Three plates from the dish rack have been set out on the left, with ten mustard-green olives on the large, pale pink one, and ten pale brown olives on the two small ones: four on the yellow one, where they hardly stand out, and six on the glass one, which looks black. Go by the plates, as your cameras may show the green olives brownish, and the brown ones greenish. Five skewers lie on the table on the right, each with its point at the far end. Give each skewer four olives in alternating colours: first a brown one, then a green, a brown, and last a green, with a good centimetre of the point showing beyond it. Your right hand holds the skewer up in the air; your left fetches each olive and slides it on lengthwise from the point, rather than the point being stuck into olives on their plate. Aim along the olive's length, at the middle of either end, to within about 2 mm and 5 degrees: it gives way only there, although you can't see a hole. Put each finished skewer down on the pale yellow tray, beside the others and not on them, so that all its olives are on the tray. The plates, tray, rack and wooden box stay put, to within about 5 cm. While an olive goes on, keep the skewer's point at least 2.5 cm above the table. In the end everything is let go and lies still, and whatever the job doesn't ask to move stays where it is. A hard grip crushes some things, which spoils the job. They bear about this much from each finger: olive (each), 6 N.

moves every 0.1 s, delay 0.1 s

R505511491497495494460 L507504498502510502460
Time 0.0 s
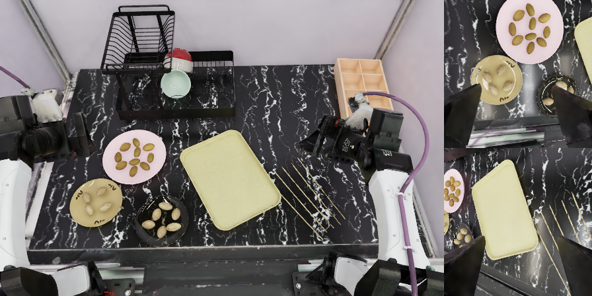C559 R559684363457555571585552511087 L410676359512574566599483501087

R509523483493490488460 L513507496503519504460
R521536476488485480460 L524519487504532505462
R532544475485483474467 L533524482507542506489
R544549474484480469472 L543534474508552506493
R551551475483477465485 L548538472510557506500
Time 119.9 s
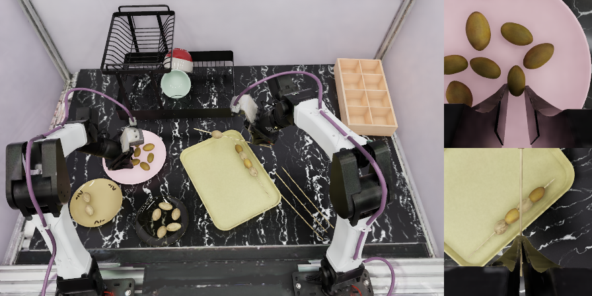C559 R524707381441579517527499596002 L430733381561577519530500405019

L500489496497500501508
L500479504502501502500
L500470511507502502500
L509459525519506504500
L517450535530510505500
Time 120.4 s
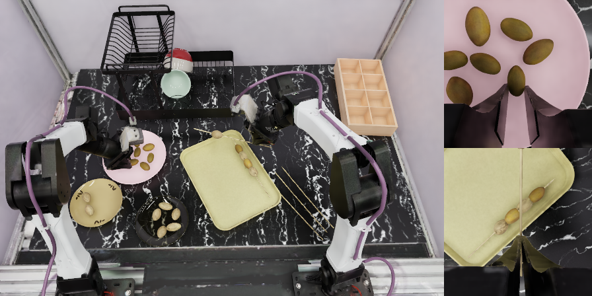C559 R524707381441579517527499596002 L428732381559578519530500405019

L535444541542517506500
L551444544550523507500
L562449538554526505500
L566450538558528503500
L564452535558527499500
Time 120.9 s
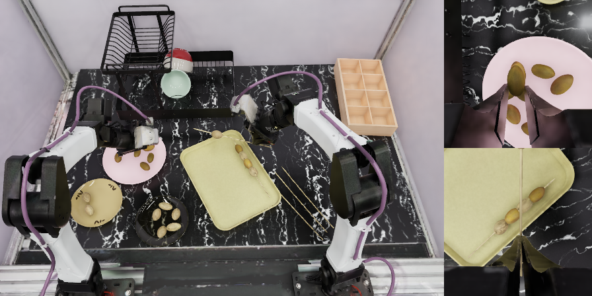C559 R524707381441579517527499596002 L443718390560570538506543410019

L562451534557526496500
L557456528550524494500
L554461521543522492500
L546473512532518492500
L539486503523515493500
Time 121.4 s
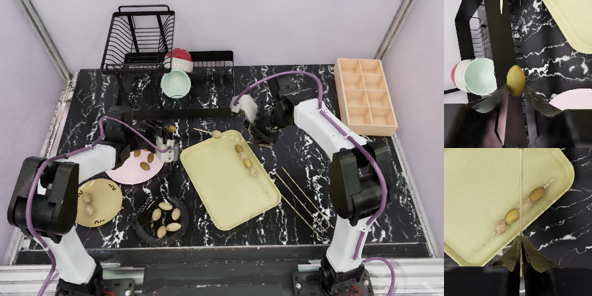C559 R524707381441579517527499596002 L462710398572546551486582445019

L531489498516512494500
L525488496512510495500
L519488497509508495500
L515490497506506496500
L512493496504505496500
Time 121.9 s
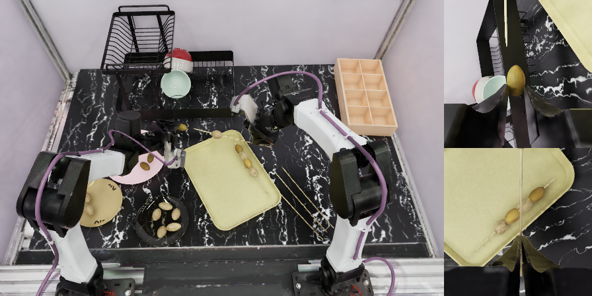C559 R524707381441579517527499596002 L469709398578537551484589458019

L511495496503505496500
L510496496503505497500
L510496496502505497500
L509496496502504497500
L506497496501503498500
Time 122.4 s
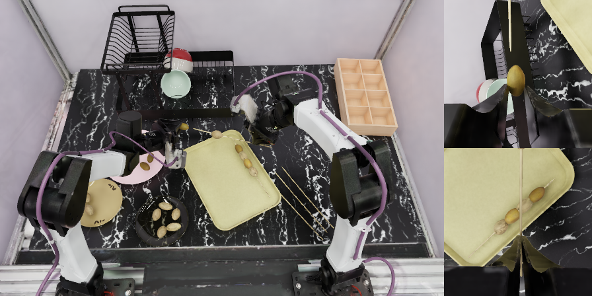C559 R524707381441579517527499596002 L471708398579535550485591461019

L503498498
hold
hold
hold
hold
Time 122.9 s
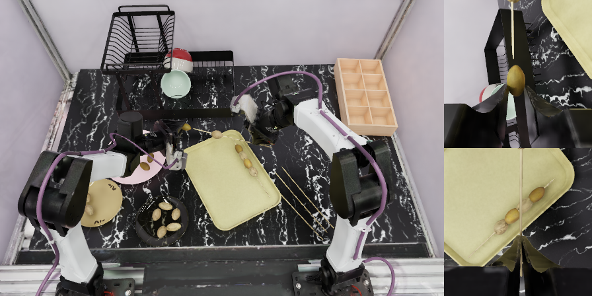C559 R524707381441579517527499596002 L473707397581533548485591462019

L501500500
L503499500500500500500
L504498499
L505497499500501500500
L504497499
L502497500
L501497501
L501497501
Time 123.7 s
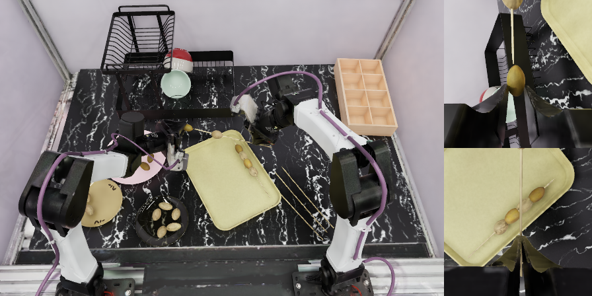C559 R524707381441579517527499596002 L474707396582533547484591462019

L501498501
L501497501
L500497501
L500497501
L500498501
L500498501
L500498501
L500498501
L500497501
L500497502
L500496502
L500497502
L499498501
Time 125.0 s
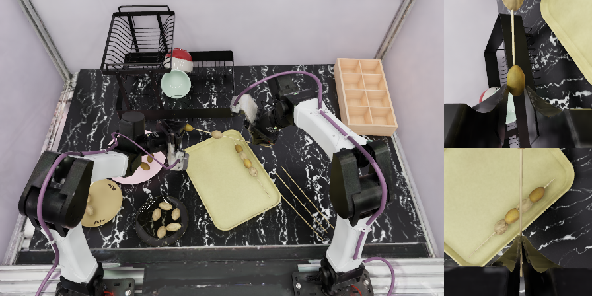C559 R524707381441579517527499596002 L474707396582533547484591462019

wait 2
L502499498
L506499497501501500500
L507499497
L507499497
L505499499501499500500
L504499501501497500500
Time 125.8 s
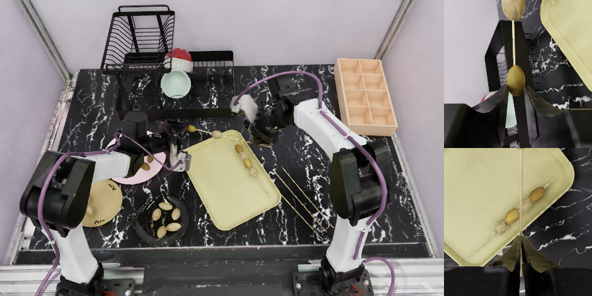C559 R524707381441579517527499596002 L476707395583533545484591462019

L507499499501496501500
L510498498501496501500
L507498498502497501500
L503497499
L499496500
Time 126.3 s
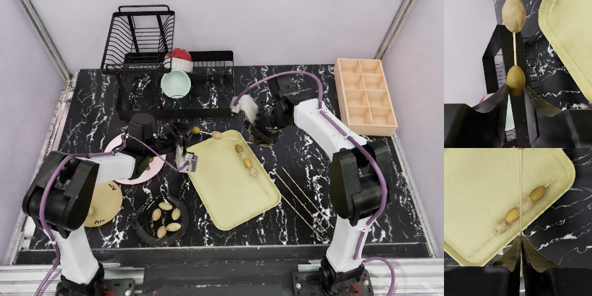C559 R524708381442579517527500596001 L480708394581535547483590461019

L499496500
L499496500
L499496500
L499496500
L499497499
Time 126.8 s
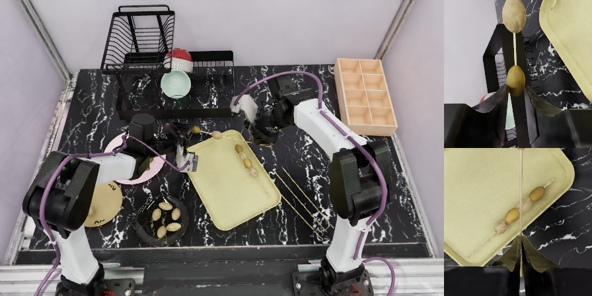C559 R524708381441579517527499596002 L480708395581535548484591461019

L499497499
L500498499
hold
hold
hold
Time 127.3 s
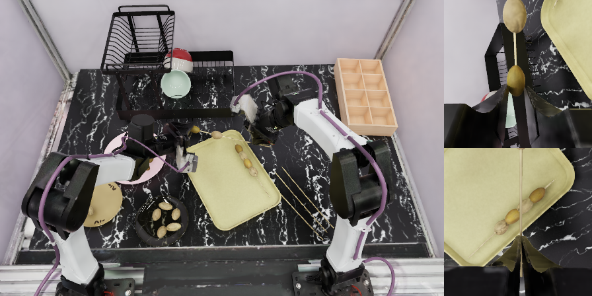C559 R524707381441579517527499596002 L479707394580534549484591462019

R500500501500500501500
R499500501 L501499500
R499500501501500502500 L504499500500500499500
L507499499
L515499497500499499500
L523501494
L531502491
R497501498 L538502487498503499500
R496501498 L544503483498505498500
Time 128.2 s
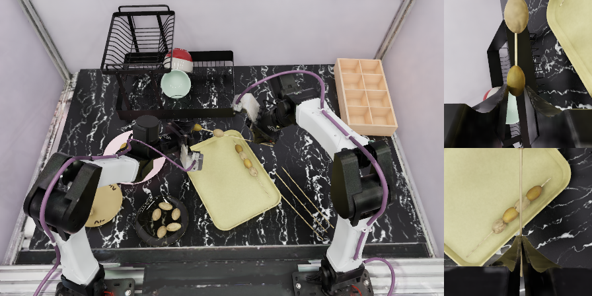C559 R525707382441579518528499596001 L481706396577534555486592463019

R494501500 L550503480498507498500
R492499501502498502500 L556502478498510497500
R490497502502498503500 L562502475498512497500
R489495503502498504500 L560504477497513497500
R490495503502498504500 L555506480497512497500
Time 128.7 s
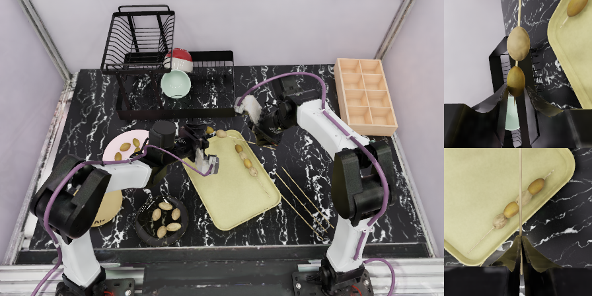C559 R527708381443580517529500596001 L491705392575534557486592464020

R492496503502498503500 L546508483496511498500
R493496503502499503500 L541508484497511498500
R493497502501499503500 L536507485497511498500
R494497501 L533507485497511498500
R495498500 L531507485497511497500
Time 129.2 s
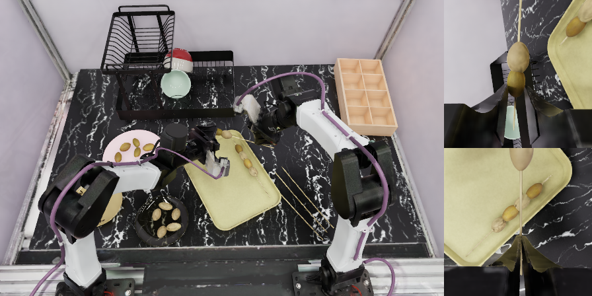C559 R526708382441579518528499596002 L497705391575534557486592464020

R495498500 L531507485497511497500
R496498500 L530506486497512497500
R498499499 L530507486497512498500
R498499499 L527506486497511498500
R500500498 L521505488497510498500
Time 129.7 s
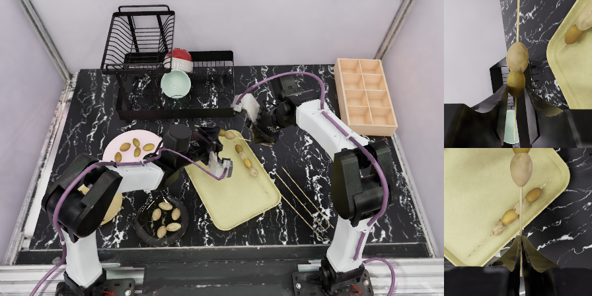C559 R524707382440577519528498596002 L500706390576534555486592464020

R501501498 L517504489497509498500
R502501498 L512503491498507499500
R503502498 L508502494499505499500
R503502499 L504501496499503500500
R503501500 L503500497
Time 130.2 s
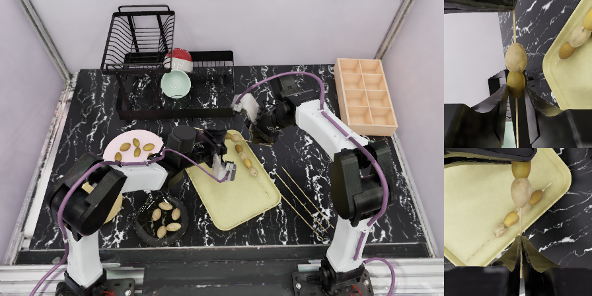C559 R523707382439577518527499596002 L504707387580533549485592463020

R503501500 L501500498
R503501501
R503501501
R503501501
R503501502
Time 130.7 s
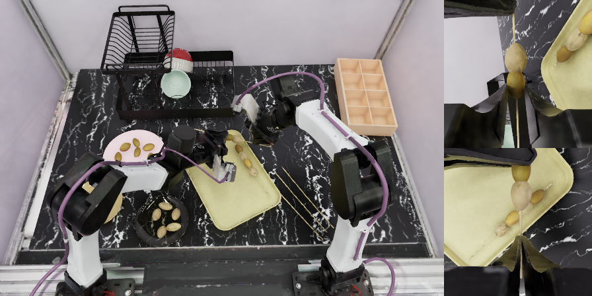C559 R524707381439577518527500596002 L505707387581534548485591462020

R502501502
R503501502 L498499499500499500516
R503501502 L497498498500499500516
R503501501 L490498495499495501513
R507504498498501497500 L470499504498486503500
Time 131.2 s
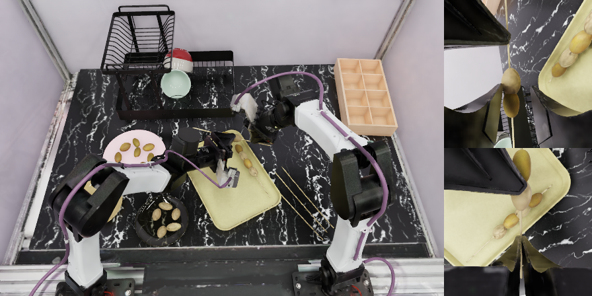C559 R522707382438576519527498596002 L511707381586533540483591463035

R508503498498502498500 L453504501492475505500
R507503498498502498500 L442510493486467507500
R507504497 L432519484478456509500
R504504497498501499500 L425527480473448510500
R504504497499501500500 L419532477468440509500
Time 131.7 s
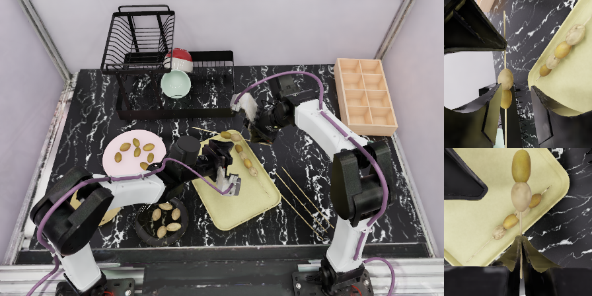C559 R522706382438576519527498596002 L508704371581538544487586450035

R504504497499501501500 L416535474465435507500
R504504497499501502500 L414535474464431504500
R505504496 L414534473465430501500
R505504496499501503500 L415530475467429496500
R504503496499501503500 L420522477471429492500
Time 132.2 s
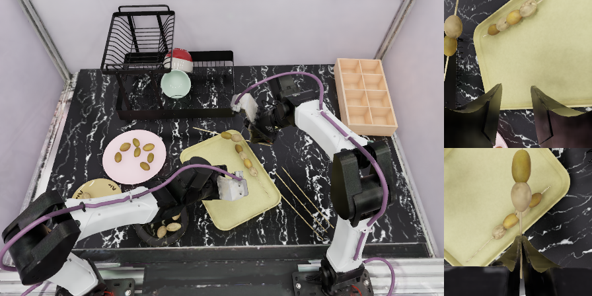C559 R523707382438576519527498596002 L496712354555563555519554418035

R503501496500500503500 L425514479476429487500
R502499496500500503500 L429510480480430483500
R502499496500500503500 L432512483484434483500
R502499496500500503500 L432518484487438484500
R502498497 L435525489490446489500
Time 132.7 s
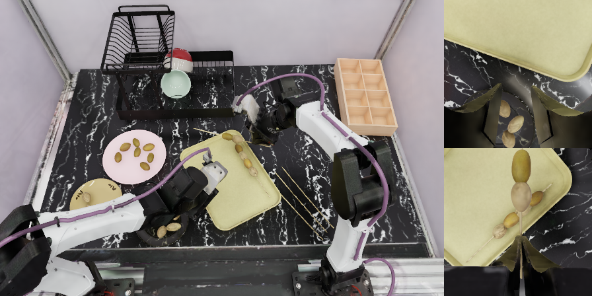C559 R524708382438576519527499596002 L483715341537574555574512434035

R500498499 L440526495494453493500
L448523504499463499500
L453519509502470503500
L458514515505476507500
L461510518507480508500
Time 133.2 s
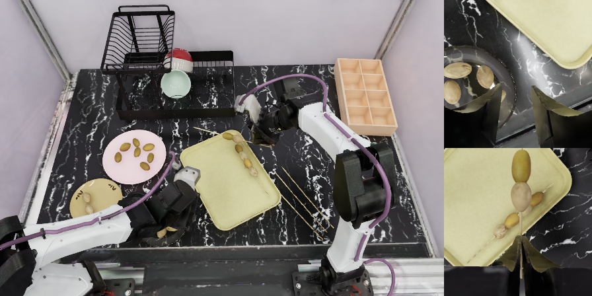C559 R524707381436574519527499596002 L475722333531579553591490461035

L462506519508482509500
L462506520508484510500
L462506520509484511500
L462506520509485511500
L465505519509486510500
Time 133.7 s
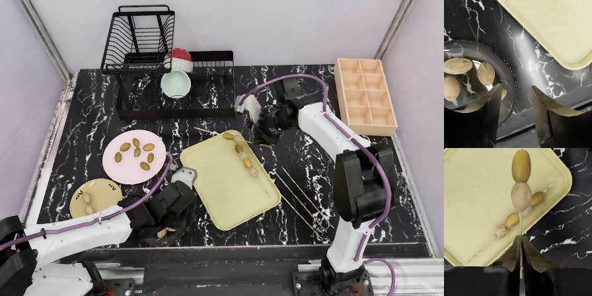C559 R524707381436574519527499596002 L474723333528580553593490466035

L472501517508488509500
L481497515508491507500
L487496512507494506500
L490497509505496505500
L492497507504497504500
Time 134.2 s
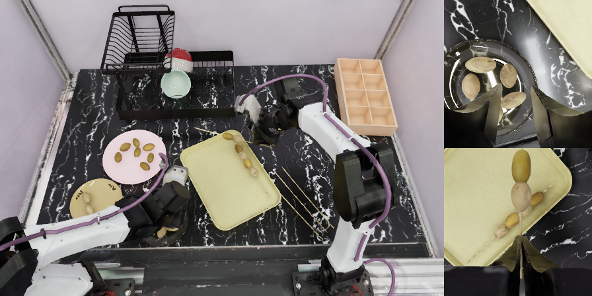C559 R524707381436574519527499596002 L468724336519578559596496474035

L494498504503498503500
L497499502
hold
hold
hold
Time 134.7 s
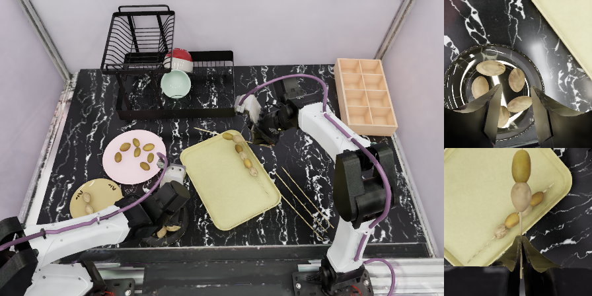C559 R524707381436574519527499596002 L466723338515577562597500477035

L501500498
L502500499
L502500499
L502500499
hold
L502500500
L503501501500500498500
L503504501
L504507500
L505511500
L504516500
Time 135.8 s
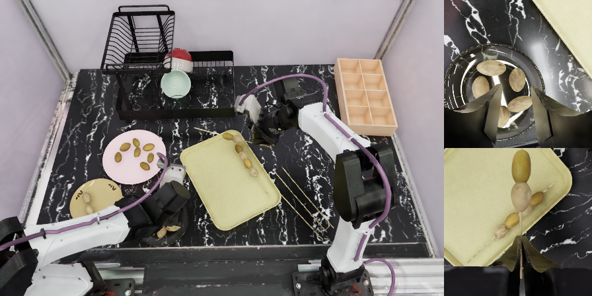C559 R524707381436574519527499596002 L466724338515577563597500477036

L502520500
L502521500
L503518500
L503516500500501499500
L503512500
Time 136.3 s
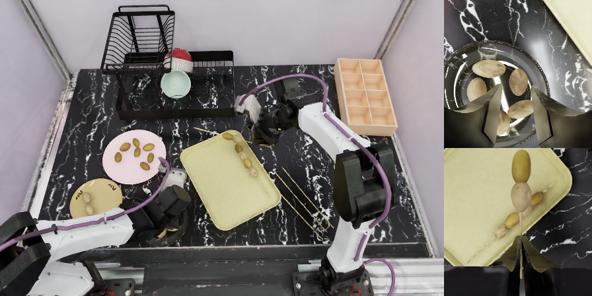C559 R524707381436574519527499596002 L465729337514577562597501477036

L503510500
L502508500
L502507500
L502506499
L501506499
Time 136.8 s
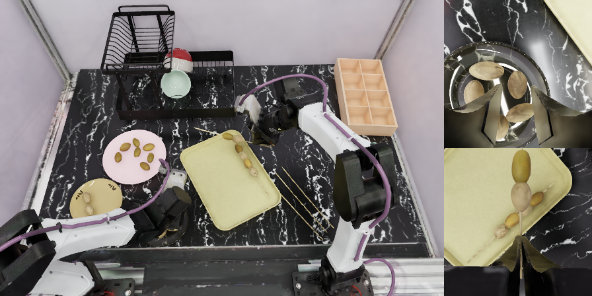C559 R524707381436574519527499596002 L465730338515577562597500477036

L501506499499500499495
L501506499499500499495
L502504499500501499495
L502501499500501499495
L501500500500500499495
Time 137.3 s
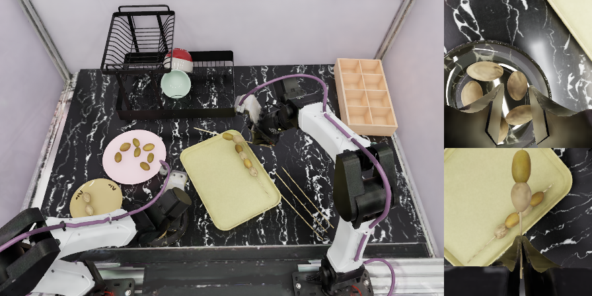C559 R524707381436574519527499596002 L465732338515577562597500477030

L501499500500500500495
L501499500500500500495
L500499500500500500495
L500499500500500500495
hold
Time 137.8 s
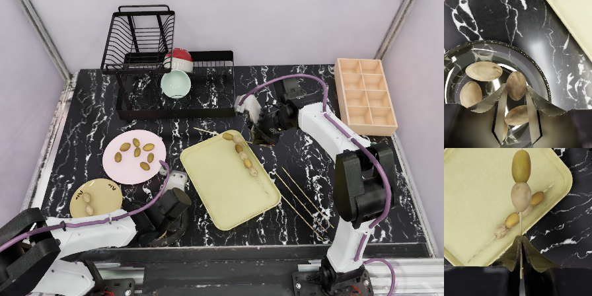C559 R524707381436574519527499596002 L466732337515577562597500476022

hold
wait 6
L498500498499500501495
L496500497498500502508
L495496496498501503500
L494492495497501504500
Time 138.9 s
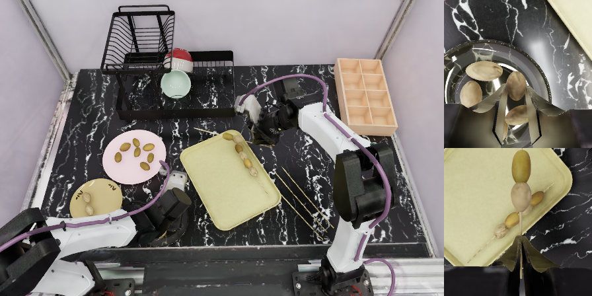C559 R524707381436574519528499596002 L465732337515577562597500476022

L497481499499506505500
L501472503501510506500
L507465517506520509500
L509463528509527513500
L509467543513536519500
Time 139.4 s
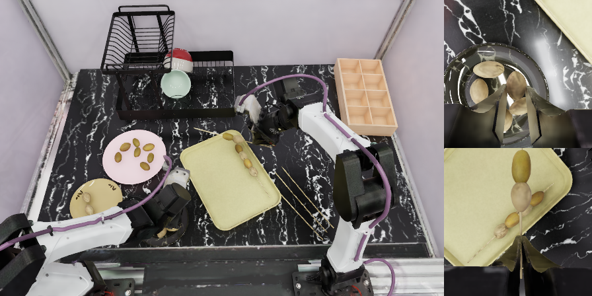C559 R524707381436574519528499596002 L466725338517577561594505467022

L507470555517542524500
L509474564522548527500
L514473571526553527500
L519469573532556523500
L523464575536558519500
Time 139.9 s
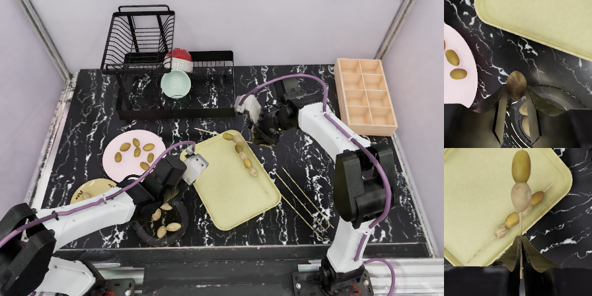C559 R524707381436574519528499596002 L467718357526573564564537432022

L524462572541558515500
L525461570543559511500
L521462568543555507500
L517464566543552504500
L516465559540545500500
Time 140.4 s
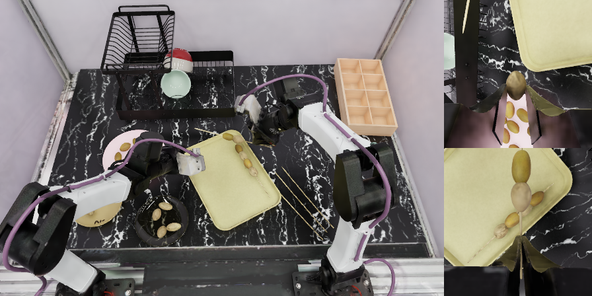C559 R524707381436574519528499596002 L468714380553557562511569428022

L516466552537540498500
L521469535530532497500
L523473522524527496500
L523479509518520496500
L520484503513515496500
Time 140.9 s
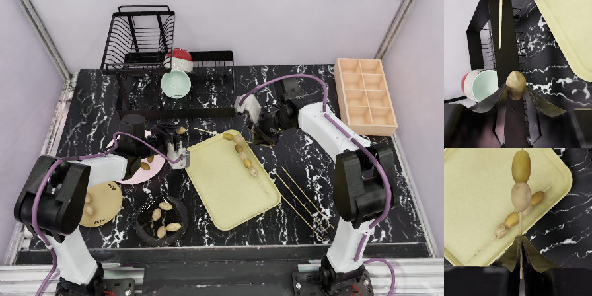C559 R524707381436574519528499596002 L470710396574540553488586451022

L513487503510510497500
L509488503507507497500
L507490503506505498500
L505491503505504498500
L505491504505504498500
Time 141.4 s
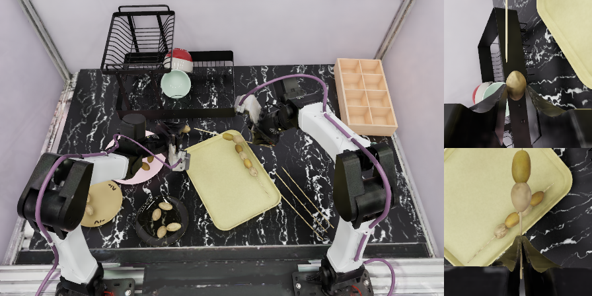C559 R524707381436574519528499596002 L473709395579536550486589457022

L505492503504504498500
L504493503503503498500
L502493503503502499500
L500495502
L499498502
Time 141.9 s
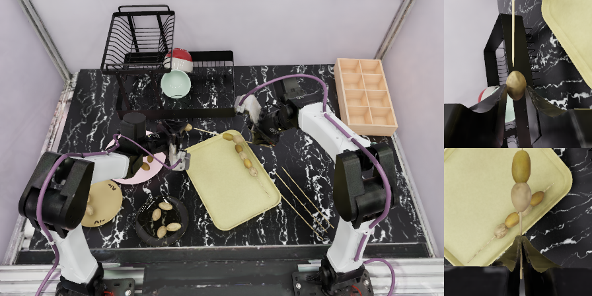C559 R524707381436574519528499596002 L475707396581533548486591461022

L498500501
L498501501
L498502501
L499501500
hold
hold
hold
L501501499
L502500499
L503500498
L505500498500501500500
L504500498
L503500499
L502500499
L503500499
L503500499
L503500499
L502500499
L502500499
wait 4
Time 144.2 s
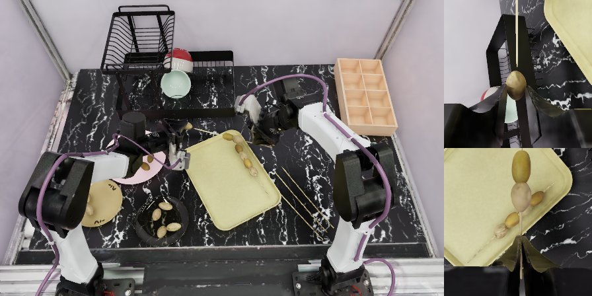C559 R524707381436574519528499596002 L475706396582532548486591462022

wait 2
L504500498
L508500496500501500500
L509500496
L507500497
L505500500500497500500
L505500502500495501500
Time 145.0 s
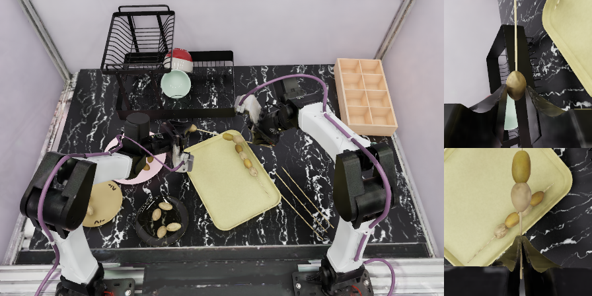C559 R524707381436574519528499596002 L478706394583532546485592463022

L510501499499495501500
L514501496499496501500
L509500497499496500500
L503500500499497500500
L498499501499497499500
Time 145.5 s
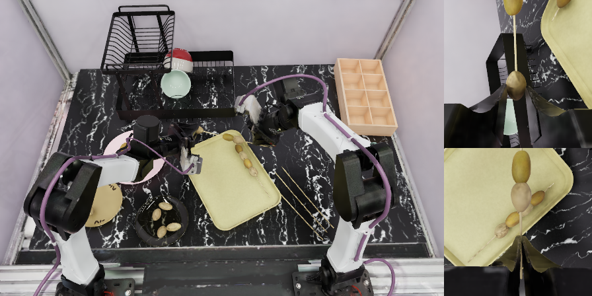C559 R524708381436575518527500596002 L483707393582534547483591463022

L497499502499497499500
L497499502499497499500
L497499502499497499500
L497499502
L498499501
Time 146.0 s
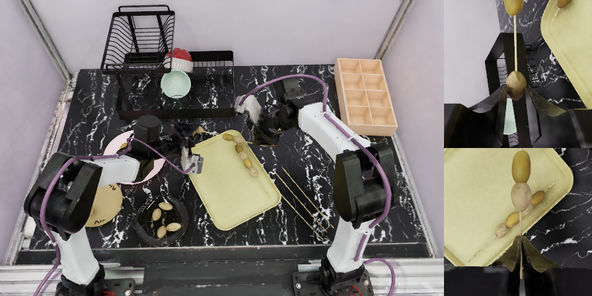C559 R524708381436575518527500596002 L483707393581534547484591462022

L498499500
hold
hold
hold
hold
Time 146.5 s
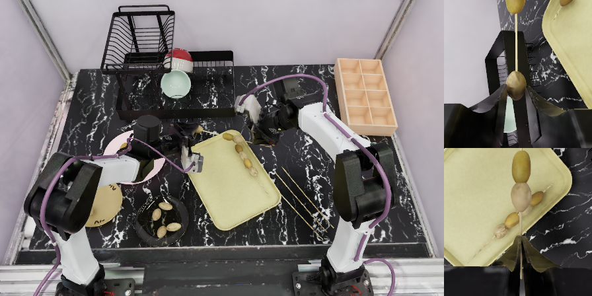C559 R524707381436574519527499596001 L483706393581534549485591461022

L501500499501499500500
L503500500501498500500
L511500498
L519500496500498500500
L529500491
L537500489500501499500
L537500489
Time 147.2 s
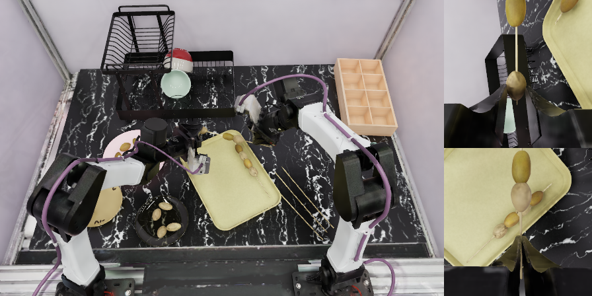C559 R524707381436575519528499596002 L487707392578535552486591461022

L537500489500504499500
L531499493500504498500
R499499502 L525498495500504498500
R499499502 L516498496500503499514
R499499502 L511497495500503499512
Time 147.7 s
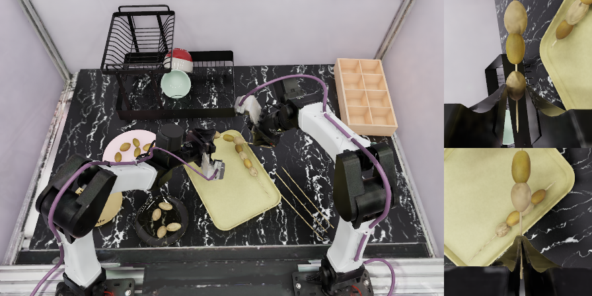C559 R524708381437575518528500596001 L496707388579535551485591461023

R499499502 L504498490498500500509
L496499486495497500500
R499500499 L481502482490489501500
L469506478485483503500
R499500499500500501500 L456512480477473503500
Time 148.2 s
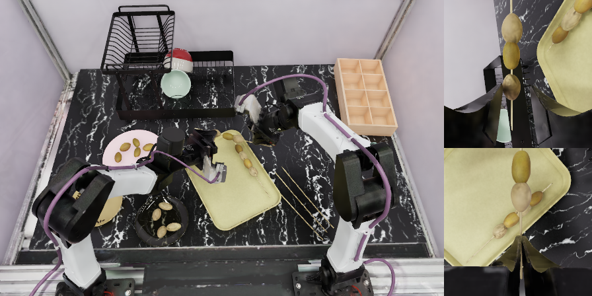C559 R524707382436574519528499596002 L496706385577536553487590458034

R499499499 L446519484471466503500
R499500500500500502500 L438526490466459500500
R499500499500500503500 L433531493463454498500
R500501498500500503500 L431532496462452494500
L429525502464449490500
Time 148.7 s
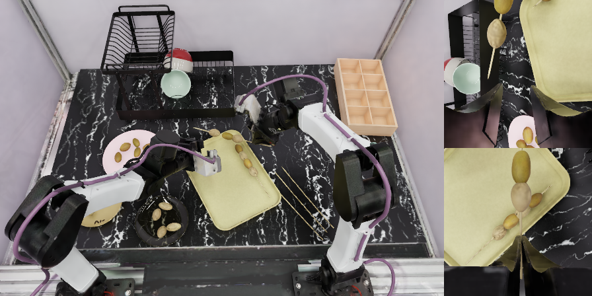C559 R523708382435574519527499596002 L479709381554553565511573432034

R502498500 L431515507468448484500
R502496502 L434512507470448480500
R502496502 L436513507473449476500
R501496501 L437516507475450474500
R500497500 L440521507478452473500
